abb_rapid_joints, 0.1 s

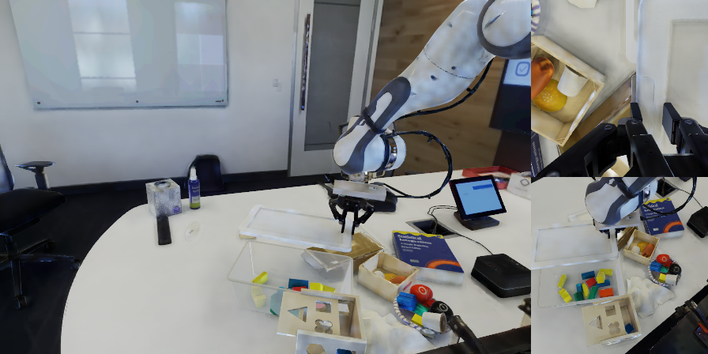R joints 18 35 -8 -114 10 147 34, 596 108 188, -2 2 -100, 53 85 1, 26. Camera -141 615 676, 89 -29 -36, -30 -95 3
MoveAbsJ [18.1,34.6,-8.2,-113.8,10.2,147.0,33.8], vmax, fine, tool0;
g_MoveTo 25.6;

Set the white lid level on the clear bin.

MoveAbsJ [26.0,25.0,-10.1,-129.7,7.7,154.4,41.0], vmax, fine, tool0;
g_MoveTo 0.3;
